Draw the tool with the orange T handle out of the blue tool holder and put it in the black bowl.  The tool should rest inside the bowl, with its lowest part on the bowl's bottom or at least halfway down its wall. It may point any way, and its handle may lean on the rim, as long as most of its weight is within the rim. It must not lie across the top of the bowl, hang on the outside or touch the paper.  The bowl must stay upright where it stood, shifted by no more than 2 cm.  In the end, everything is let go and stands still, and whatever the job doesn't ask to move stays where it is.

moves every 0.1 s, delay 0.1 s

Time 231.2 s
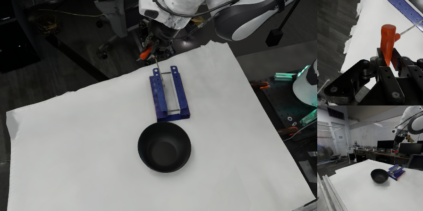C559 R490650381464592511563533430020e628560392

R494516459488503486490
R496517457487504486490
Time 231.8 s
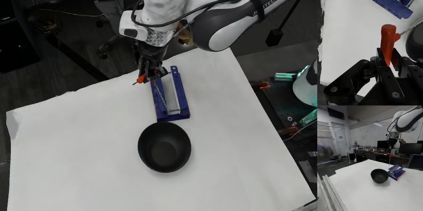C559 R488658365481598498561510421020e616566389

R500519454487505487490
R501518456487505487490
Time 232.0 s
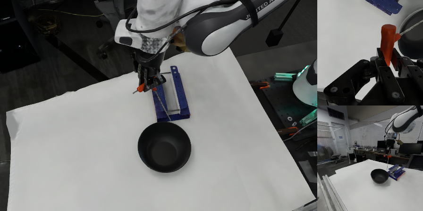C559 R488661359487599493559502419020e612568388

R501516460488504488490
R501512465489503490490
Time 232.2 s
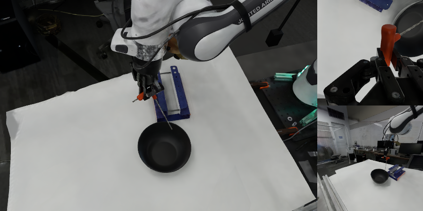C559 R488666352493599488556494417020e608571386

R501507472491502492490
R502505476492502493490
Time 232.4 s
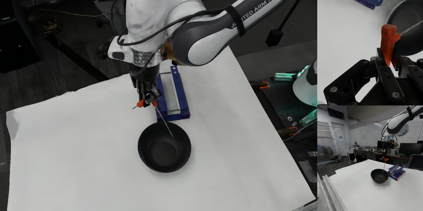C559 R488667350495599485555490417020e606572386

R503503478492501494490
R503502479493501494490
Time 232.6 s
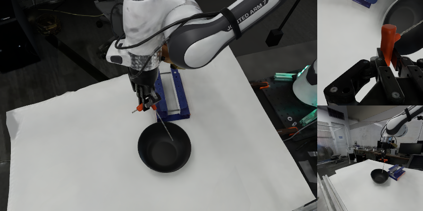C559 R488669347497598483553487416020e604574385

R504502481493501494490
R504502482493501494490
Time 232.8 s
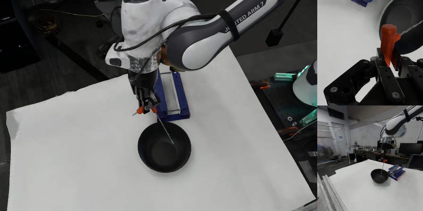C559 R488670346498598482553486416020e603575385

R504502482493501494490
R504502482493501495490
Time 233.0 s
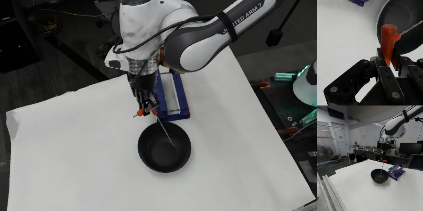C559 R488671344500598481552483416020e602575385

R503500484494501495490
R503498486494500496490
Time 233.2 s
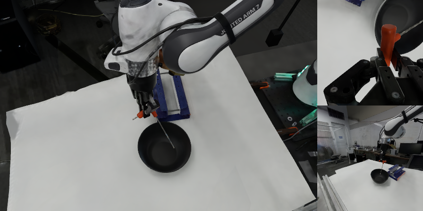C559 R488672344500598480551482416020e602576385

R503496489495500497490
R503495490495499497490
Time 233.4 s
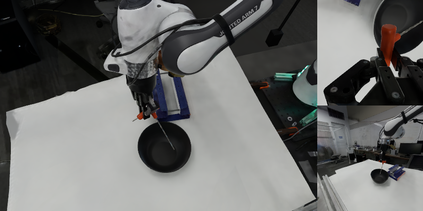C559 R488672343501598479551482416020e601576385

R504495490495499497490
R504495490495499497490
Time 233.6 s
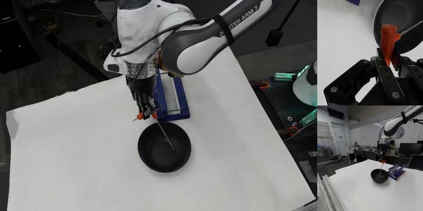C559 R488672342501598479550481416020e601577385

R503496492496499498490
R501498496497499499490
